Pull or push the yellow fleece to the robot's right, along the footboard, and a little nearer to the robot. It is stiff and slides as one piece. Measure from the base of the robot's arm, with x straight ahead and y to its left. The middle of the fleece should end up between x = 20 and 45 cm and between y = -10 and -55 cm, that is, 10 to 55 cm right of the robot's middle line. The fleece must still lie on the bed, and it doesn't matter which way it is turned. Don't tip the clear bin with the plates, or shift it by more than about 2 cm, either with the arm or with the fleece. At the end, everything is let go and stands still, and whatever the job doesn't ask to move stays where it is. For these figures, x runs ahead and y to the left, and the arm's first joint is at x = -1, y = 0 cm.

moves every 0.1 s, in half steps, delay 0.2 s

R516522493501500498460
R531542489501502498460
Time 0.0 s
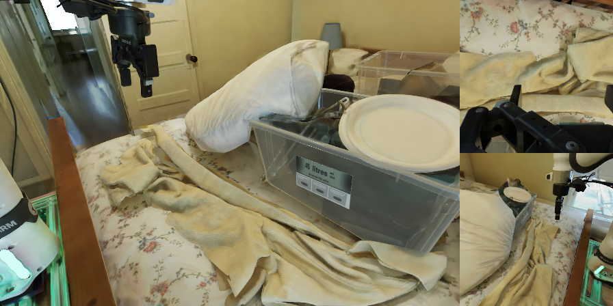C530 R447546391489599497431495572088e360455323

R554574479502502496460
R573596469500502496460
R587612462500502494460
R592618460499502493460
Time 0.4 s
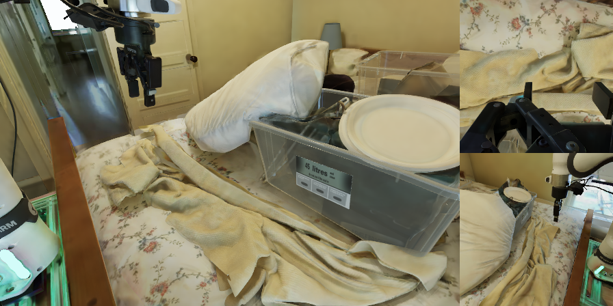C530 R450552391491600498432495573062e363454325

R592620460499502493460
R592618460498502495462
R593618462498500495471
R593618462498500495480
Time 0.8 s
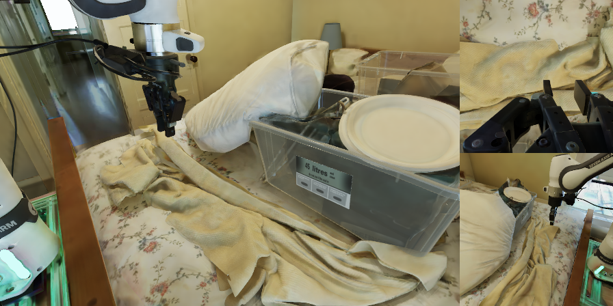C530 R462569386494600499434497575025e373450332

R596620461499500493490
R598618462499500493500
R596610466498500495500
R593604469498502495500
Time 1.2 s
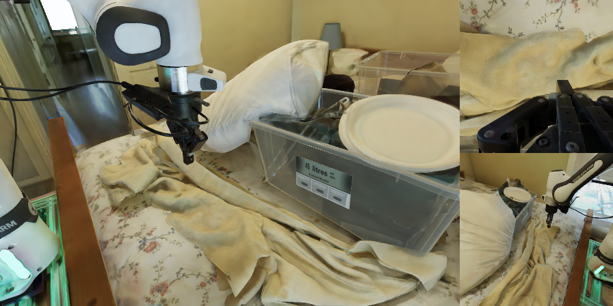C530 R474586381498600500435498576000e390449341

R581586477
R570570483
R549542492
R536520497
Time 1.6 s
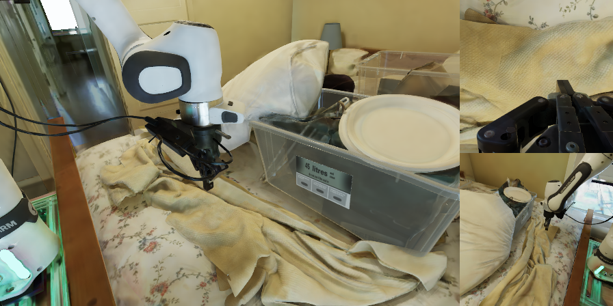C530 R484601376500600499436501577000e406452350

R524504499
R519496501
R515494500
R513496499
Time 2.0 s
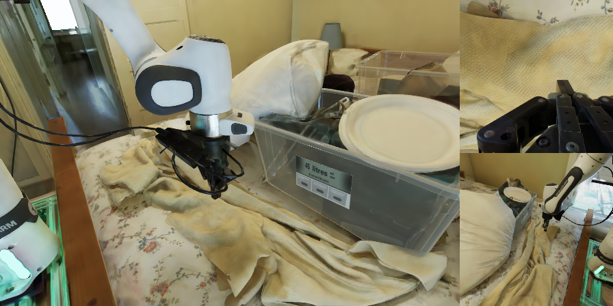C530 R487605375500600498436501577000e412455353

R512498498
R507498499
R504500500
hold
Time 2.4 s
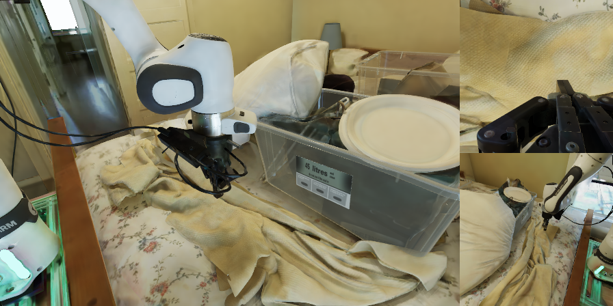C530 R489605375501600499436501577000e412455353

hold
hold
R496528488
R495554474497500503500
R494578463495500507500
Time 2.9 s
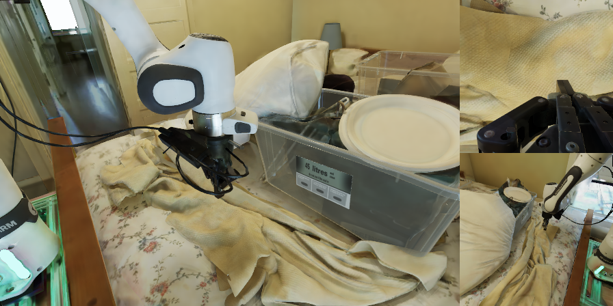C530 R489605375501600499436501577000e413455353

R492594456493500508500
R495594465495500507500
R501588477
R505574489
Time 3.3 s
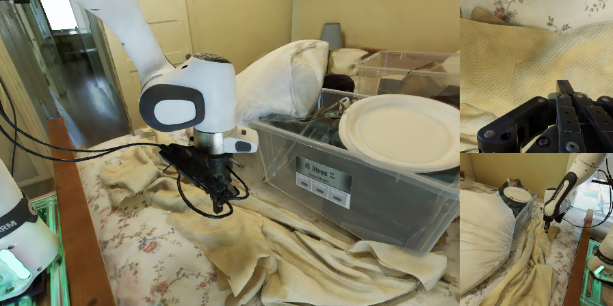C530 R488614370498600497436501577000e420459355

R509564495
R518542488
R527524476
R537510463
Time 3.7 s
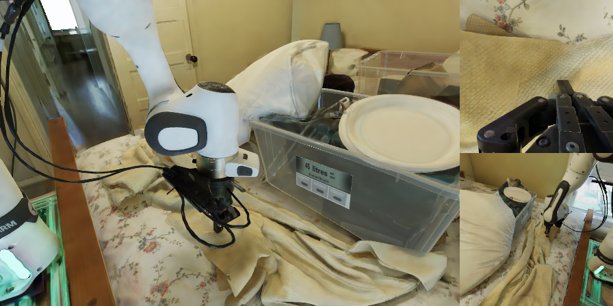C530 R488626367496600496436501577000e429464358

R542504455
R553506439
R560510427
R564516418
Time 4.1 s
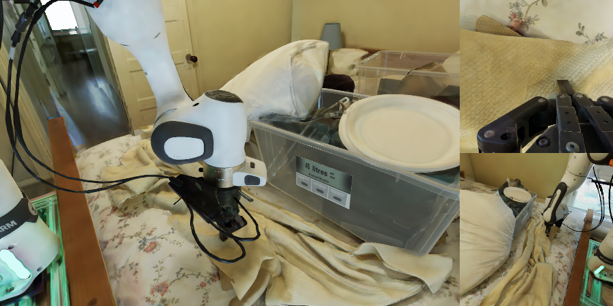C530 R492628362497600496435501576000e433467357

R565520414
R564524412
R564528412
R565526410
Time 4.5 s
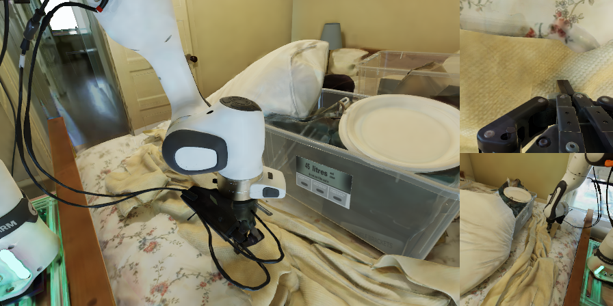C530 R501628352498600497436501577000e437469352

R565526410
R566522408
R566520406
R566518406
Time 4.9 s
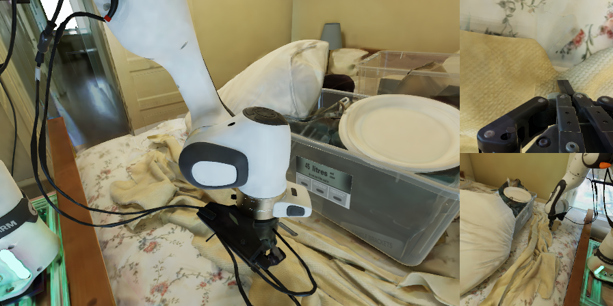C530 R510629341498600498436501577000e441473347

R567518404
R568520402
R568520402
R548494425
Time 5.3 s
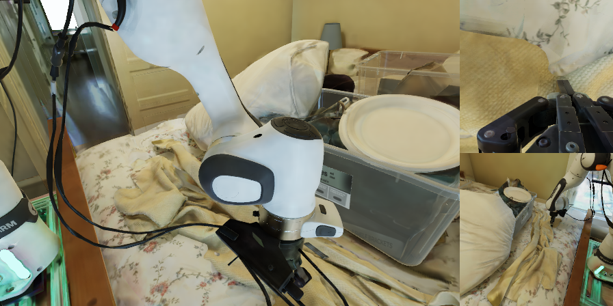C530 R519629330498600498436500577000e445476342

R530470447
R509444478
R496420500
R480406539496494500500
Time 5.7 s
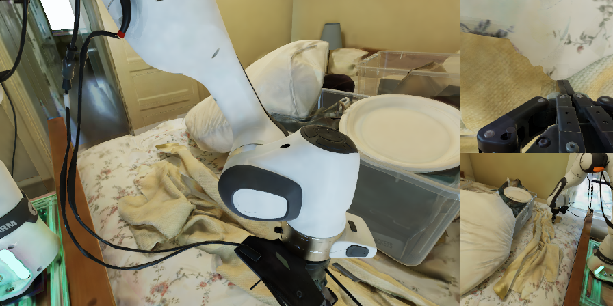C530 R525628321498600498436500577000e447478339

R460400572497492501500
R436414610500490500500
R417430635500490500500
R407444648500490500500
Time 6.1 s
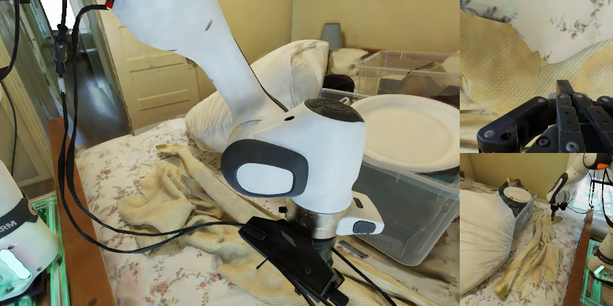C530 R527618326499600499434501575000e443474340

R408452651501490498500
R413456646500490496500
R417456641500490494500
R418456637500490494500
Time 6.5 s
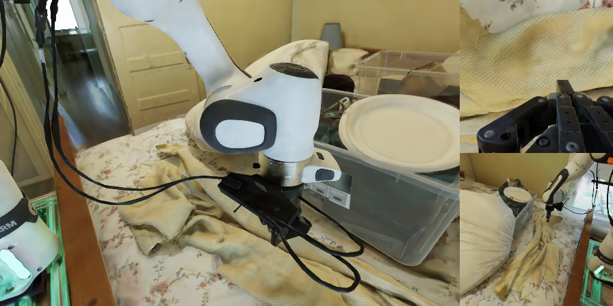C530 R518612349499600501429499570000e434466347

R419456635500490494500
R423458631500490494500
R426460623500490494500
R437464597500492494500
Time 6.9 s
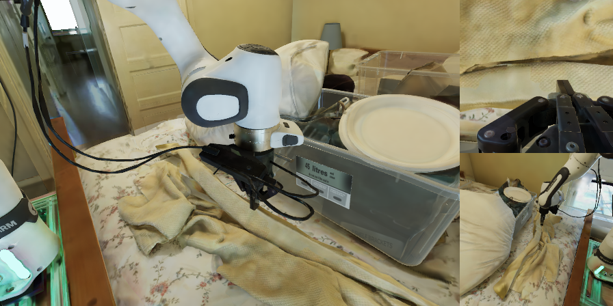C530 R509608372501600503424498565000e427462352

R446470573499496493500
R464476535
R475482509
R483486495
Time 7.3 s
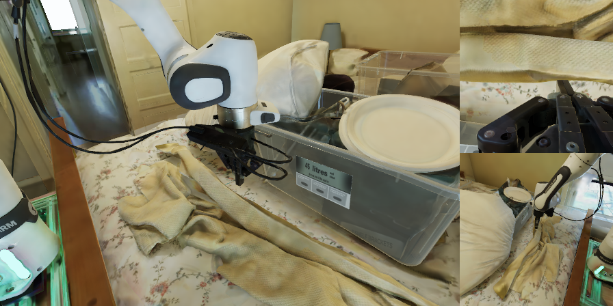C530 R501605389503600505421499561000e421459356

R485486490
R487488490
R487488490
R487488490
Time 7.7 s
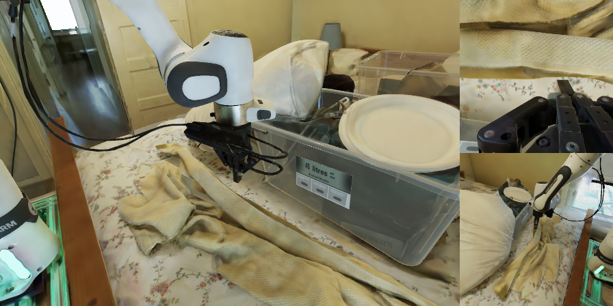C530 R500604390503600505421499561000e420459356

R490490494
R493492495
hold
hold
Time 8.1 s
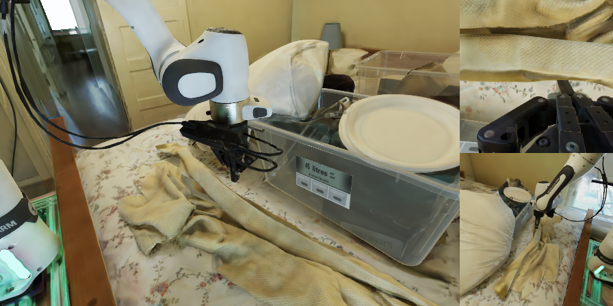C530 R499603389504600504421501562000e418458355

R504504502
R503504503
R503504503
R503504503
R503504503
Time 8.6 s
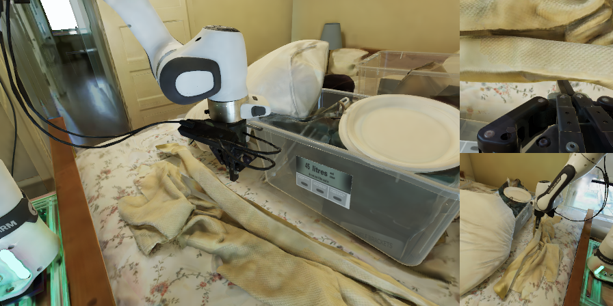C530 R498602389505600504422501562000e417457355

R504504502
R504504502
R504504502
R530518512509500495500
R557530523518500488500
R579548534529500482500
R593562538535498478500
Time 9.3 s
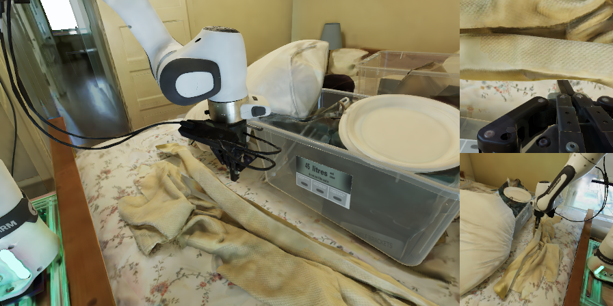C530 R500603389507600505422502562000e419458355

R582578531530498480500
R569586526523498486500
R548586520516498492500
R533582520514498493500
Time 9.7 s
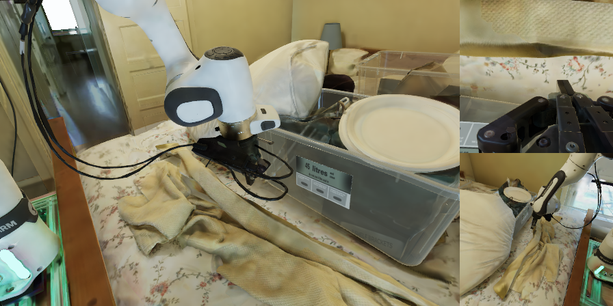C530 R510611394518597519422502563000e429464354

R524576516511498494500
R516572513510498496500
R509552493508498497500
R503532476506498496500
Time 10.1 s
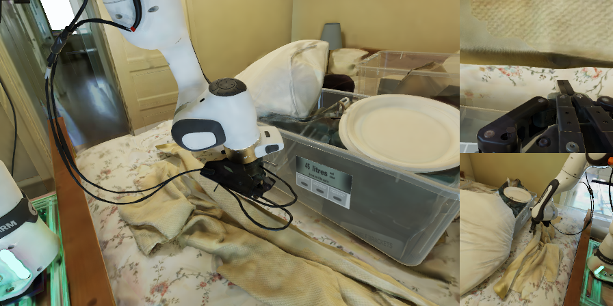C530 R514623395521595524422501563000e441473351

R498512452500500500500
R491498436496500505500
R481494419490500509500
R469494401486500514500
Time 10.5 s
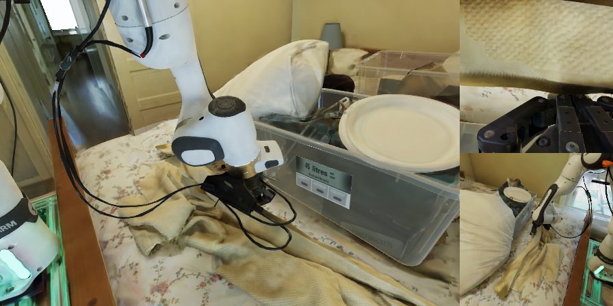C530 R514629392522594525423501564000e446478348

R462492398485500516500
R459490404485500516500
R463488433489498511500
R469488459493498508500
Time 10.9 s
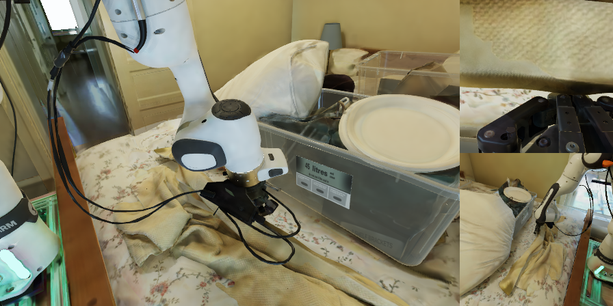C530 R514630381519596520425501566000e445476347

R474488479495496507500
R475488488498496506500
R477488488498496506500
R479486489500498506500
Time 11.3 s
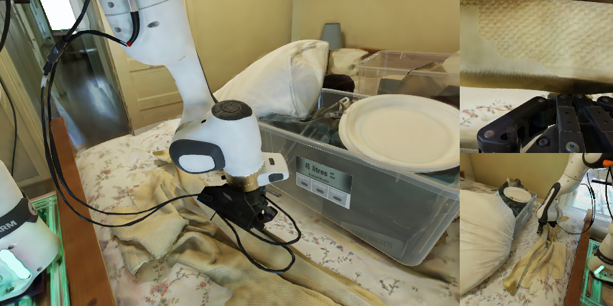C530 R512630375517597516425502566000e443475348

R480488492
R485490494
R491492496
R496496498
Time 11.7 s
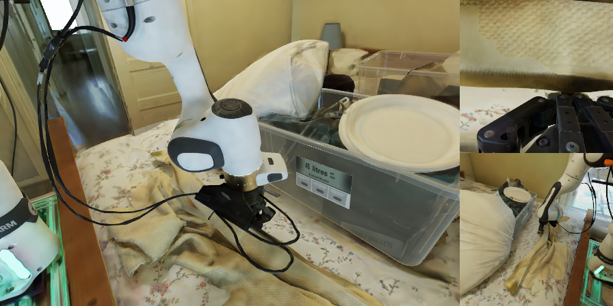C530 R510629374515598516424501566000e442474348

hold
R504502500
R504504500
R504504500
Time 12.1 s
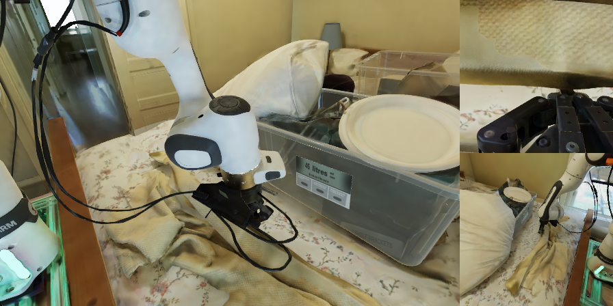C530 R509628374514598516424500565000e441472348

R506504500
R506504500
R506502500
R506502502
R506502502
R509472506501500498540
R510440508501500498540
R506396502500500500540
R500360496497502501540
R483340472491508507540
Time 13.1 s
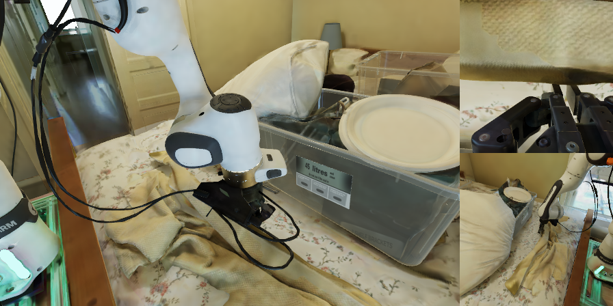C530 R510626374514598516424500565016e439470348

R464336455484514513540
R447340440481518516540
R441346433481520516540
R439356432481520516532
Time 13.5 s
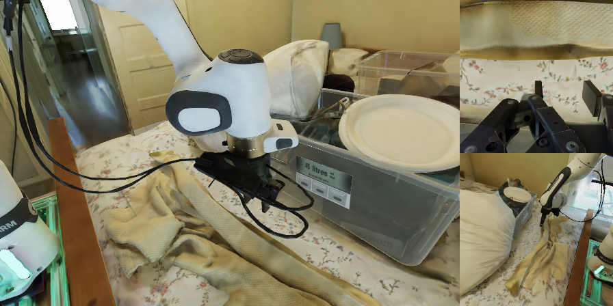C530 R511606369510599512425500566051e424460347

R443366434483520515524
R453390451485516511515
R464414466488514508506
R479448487492510503500
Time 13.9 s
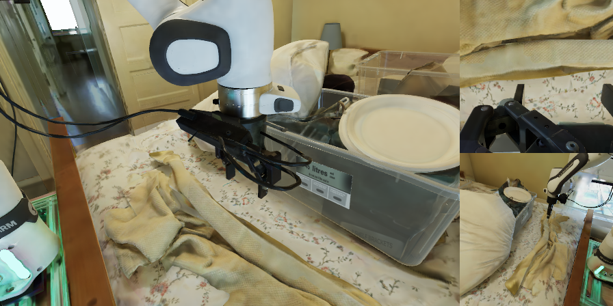C530 R503585356501600502430499572085e407452344

R489474500495506502500
R498490506496504500500
R501498509
R503498510
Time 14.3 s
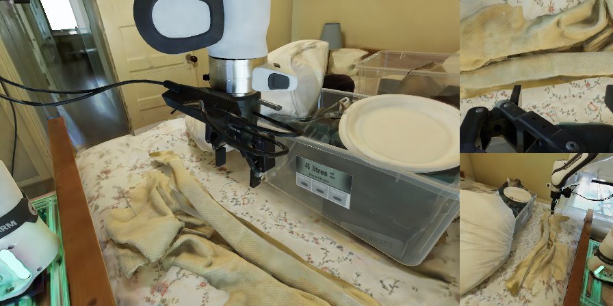C530 R500577352498600499433500574088e399450342

R503498510
R503498510
R503498508
R503498503
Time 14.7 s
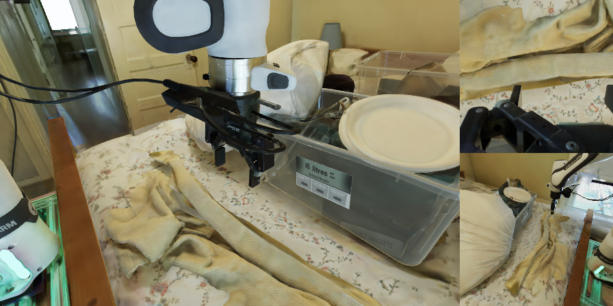C530 R499577353498600498433500574088e399450342

R504498500
R503498497
R503498497
hold
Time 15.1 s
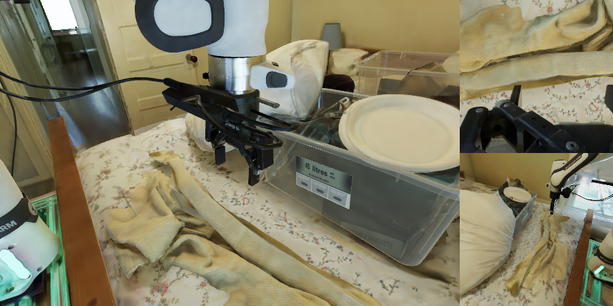C530 R499576354498600497434501575088e399450342

hold
hold
hold
hold
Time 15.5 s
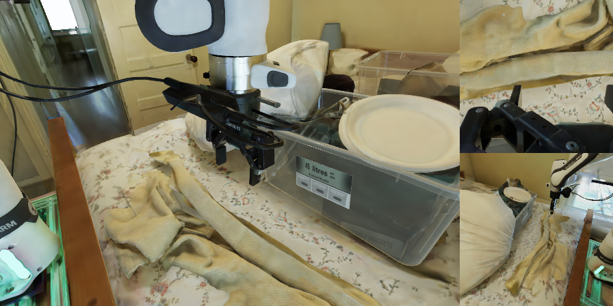C530 R500576353498600497434501575088e399450342

hold
hold
hold
hold
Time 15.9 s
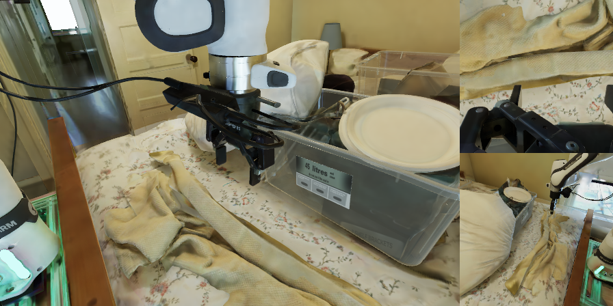C530 R500576353498600497434501575088e399450342

hold
hold
hold
hold
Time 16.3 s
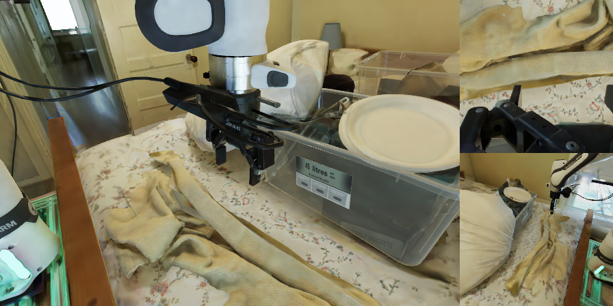C530 R500576353498600497434501575088e399450342

hold
hold
hold
hold
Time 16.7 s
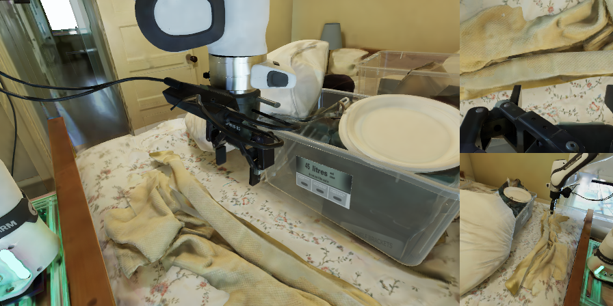C530 R500576353498600497434501575088e399450342

done
